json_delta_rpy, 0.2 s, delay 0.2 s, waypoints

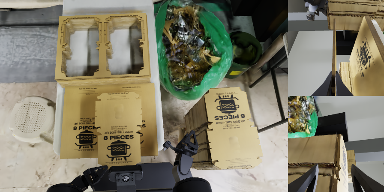R 264 -267 217, 92 -36 -17, 8 -26 96, 49. L 140 126 142, 50 -87 -1, 0 1 -100, 4. Camera 80 -48 1324, 32 -2 -95, -4 -100 0

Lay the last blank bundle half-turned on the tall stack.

{"right": {"position": {"x": -13.8, "y": 31.3, "z": -28.0}, "rotation": {"roll": -2.7, "pitch": -1.4, "yaw": 18.3}, "grip": 0.50}, "left": {"position": {"x": -14.7, "y": 21.5, "z": 18.2}, "rotation": {"roll": -0.4, "pitch": 0.1, "yaw": 0.7}, "grip": 0.00}}
